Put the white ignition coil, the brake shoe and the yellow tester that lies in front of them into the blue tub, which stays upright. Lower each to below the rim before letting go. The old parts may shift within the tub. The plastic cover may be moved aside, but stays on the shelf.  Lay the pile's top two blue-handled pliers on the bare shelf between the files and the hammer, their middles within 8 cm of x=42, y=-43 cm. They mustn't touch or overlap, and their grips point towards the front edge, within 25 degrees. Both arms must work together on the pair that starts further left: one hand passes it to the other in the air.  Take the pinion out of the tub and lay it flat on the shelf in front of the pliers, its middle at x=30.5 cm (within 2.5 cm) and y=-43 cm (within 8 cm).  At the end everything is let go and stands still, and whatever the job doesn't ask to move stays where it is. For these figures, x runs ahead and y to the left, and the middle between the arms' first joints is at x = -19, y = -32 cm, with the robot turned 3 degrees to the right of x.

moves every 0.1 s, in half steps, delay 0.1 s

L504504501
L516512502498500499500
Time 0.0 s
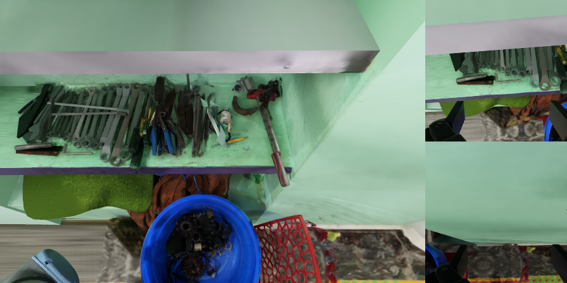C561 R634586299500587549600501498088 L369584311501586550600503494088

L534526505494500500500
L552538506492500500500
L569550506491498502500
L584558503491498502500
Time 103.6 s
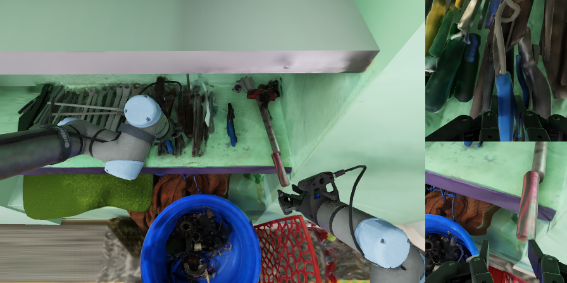C561 R556675301475579556593504536045 L460682350500595531596491527019

L500500500500500500482
L500502500
L500502500
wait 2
L501492498504500501490
L501482496506500502490
L500472492508498502490
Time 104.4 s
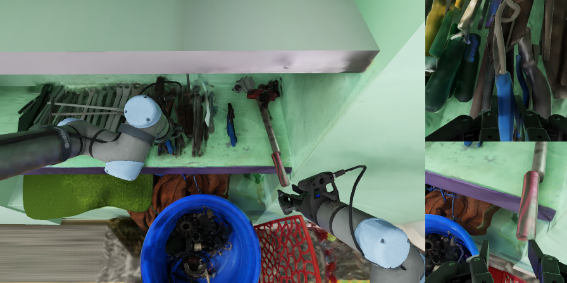C561 R556675301475579556593504536045 L460682350500595532596491526019

L501468490508498502490
L500470484510498503490
L501474482510500503490
L502478478508500502490
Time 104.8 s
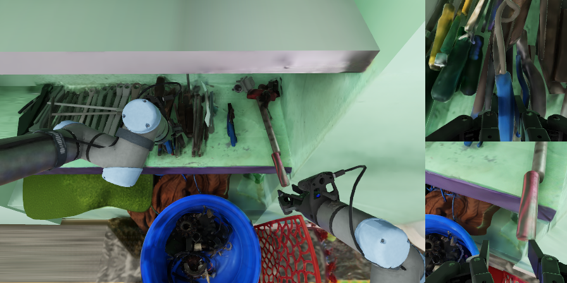C561 R556675301475579556593504536045 L460677348498593537596491527019

L502480476
L503480474506500502490
L501482473506500502490
L502480476508498502490
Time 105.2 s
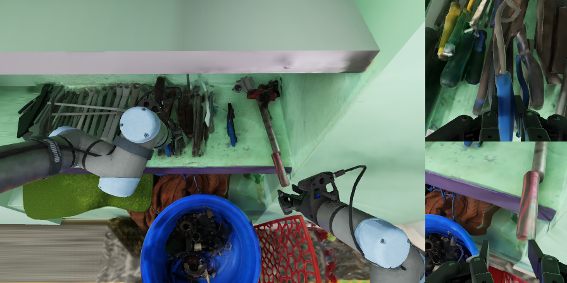C561 R556675301475579556593504536045 L460674343497592540596491526019

L504476478508498502490
L508472484510498503490
L509470488510500503490
L510474494510500503490
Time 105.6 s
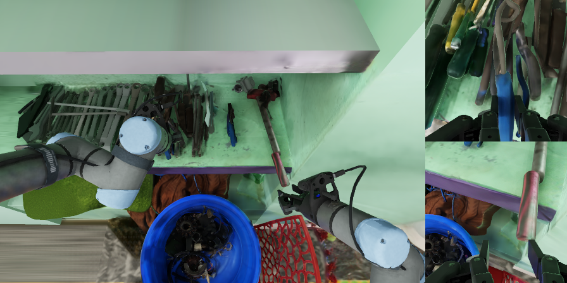C561 R556675301475579556593504536045 L461670340496590544596492527019

L509476496508500502490
L507486498
L504492499
L502496501
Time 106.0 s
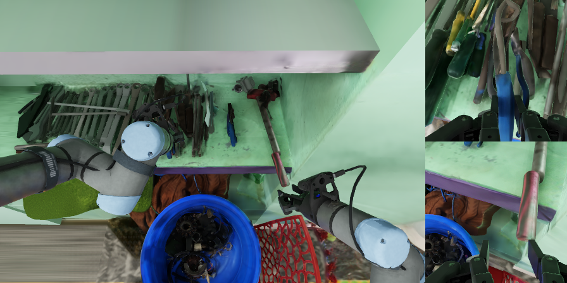C561 R556675301475579556593504536045 L462667339494588548596492526019

hold
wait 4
L509500506
L534500519498504499490
L573502538494508498490
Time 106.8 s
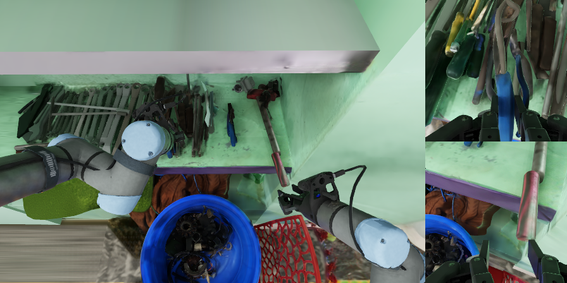C561 R556675301475579556593504536045 L463666339495588548596492526019

L612506552490514497490
L643510561488516497490
L663514557486518496490
L675516550484520498490
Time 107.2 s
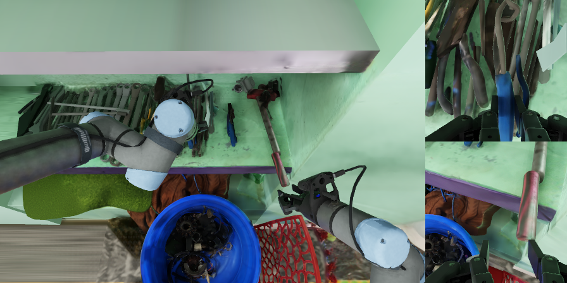C561 R556675301475579556593504536045 L484666349500590543598491519019

L678522539484520498490
L673524527486520498490
L656528512486516498490
L632526502488514499490
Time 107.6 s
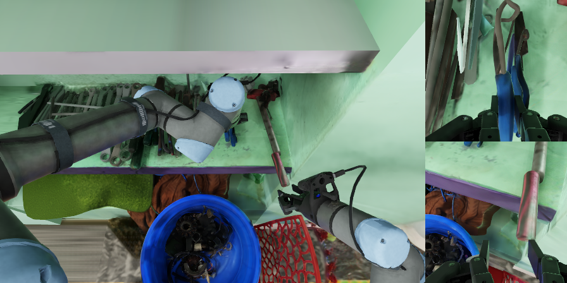C561 R556675301475579556593504536045 L515669356506594535599491508019

L602522496490510499490
L564516494494508500490
L528510497
L507508498
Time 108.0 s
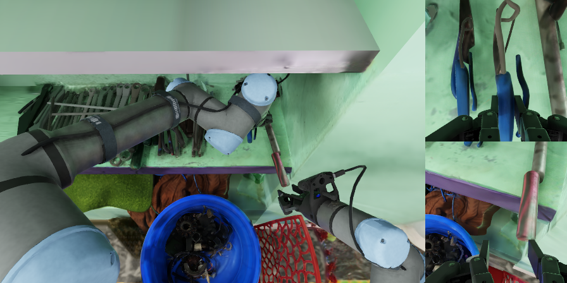C561 R556675301475579556593504536045 L532672355508595529600491502019

L500506500
L500506500
L500506500
L500506500
hold
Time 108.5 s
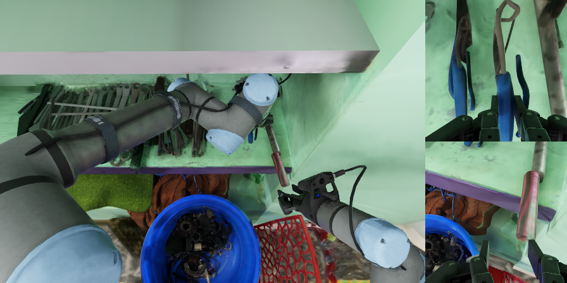C561 R556675301475579556593504536045 L533672355508595529600491502019

hold
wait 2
L499508504496500499490
L498516506492500500490
L499524510489500501490
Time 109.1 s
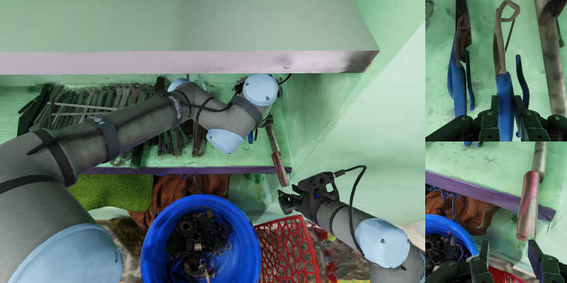C561 R556675301475579556593504536045 L533673356508596527600491502019

L499526510487502501490
L499526512488502499490
L499524510488502499490
L499524510488500499490
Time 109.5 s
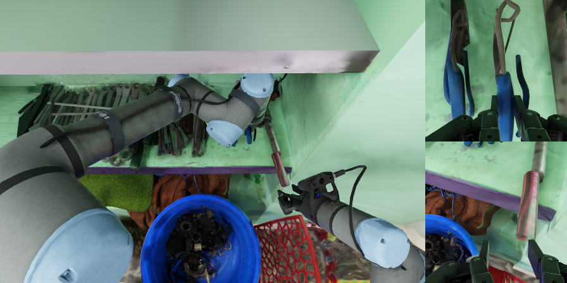C561 R556675301475579556593504536045 L533678357509598520600491501019

L501526511487500501490
L499526512485500500490
L501526513487502501490
L499522510488502499490
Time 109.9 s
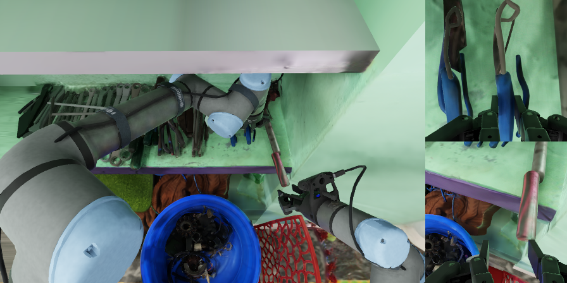C561 R556675301475579556593504536045 L533682359509599512600491502019

L500520508492502500490
L499510504494500498514
L499504502498500499514
L498500499500500500514
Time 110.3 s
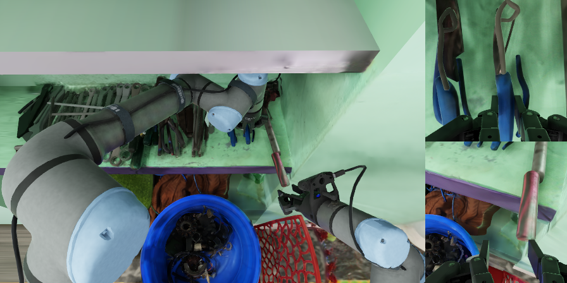C561 R556675301475579556593504536045 L533686360509599507600491501023

L498500499500500500506
hold
hold
hold
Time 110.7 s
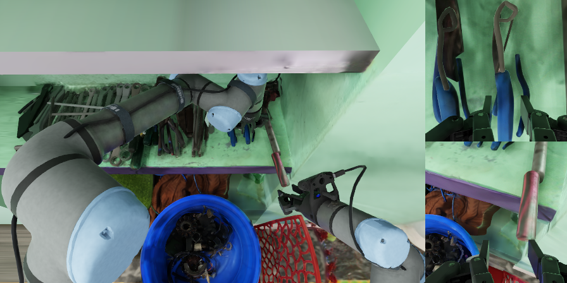C561 R556675301475579556593504536045 L533686360509599506600491501033

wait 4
L501490498
L501480498
L501470496
L501468496
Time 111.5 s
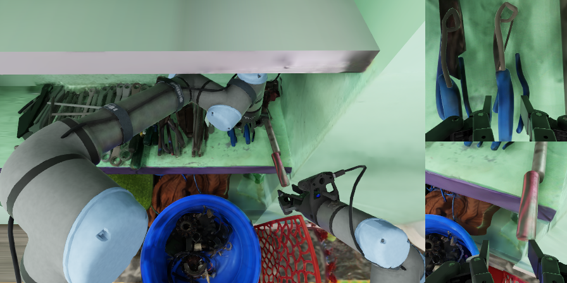C561 R556675301475579556593504536045 L533684360509599506600491501033

L502466494
L502468494
L503470495500500500507
L503474497500500500507
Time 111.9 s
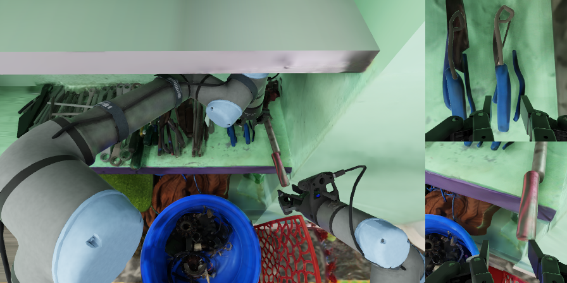C561 R556675301475579556593504536045 L532678359509599506600491501033

L503484497500500500506
L502492499
hold
hold
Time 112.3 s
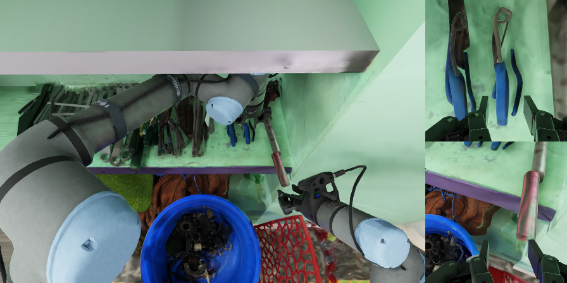C561 R556675301475579556593504536045 L533676359509599506600491501040

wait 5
L501502496500498500500
L502506486502494501500
L502512469502488499500
L501518451503484497500
L498522435503478495500
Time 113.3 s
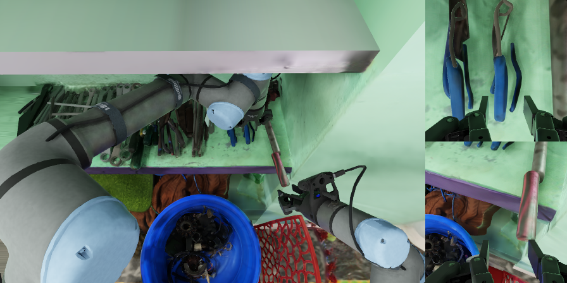C561 R556675301475579556593504536045 L533677356509599508599490506040

L495526418503474495500
L490530404504468493500
L482532390504466491500
L472534377505462489500
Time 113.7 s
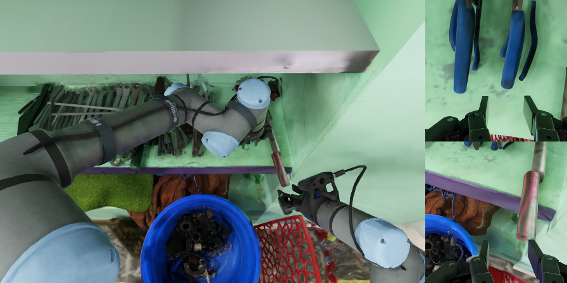C561 R556675301475579556593504536045 L532682341511599512596486523040

L463530366503460488500
L452530359504460486500
L443528355502460486500
L432528352502460484500
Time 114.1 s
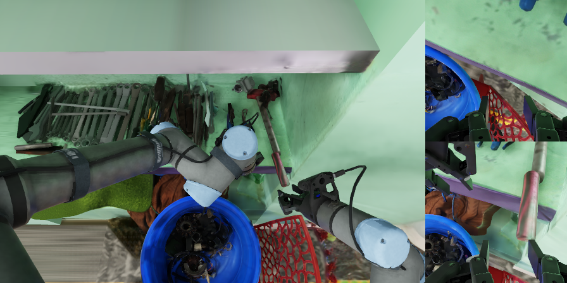C561 R556675301475579556593504536045 L525687317515597518586478545040

L425522354500460484500
L417520358502462484500
L415514366500464485500
L415512376500468485500
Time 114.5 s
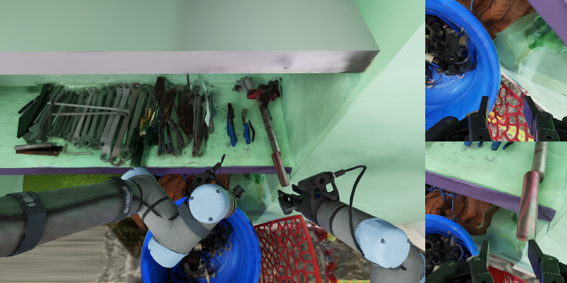C561 R556675301475579556593504536045 L511692290520595523570470565040

L417508389498472485500
L426506404499476487500
L438504422499480489500
L451502442500484494500
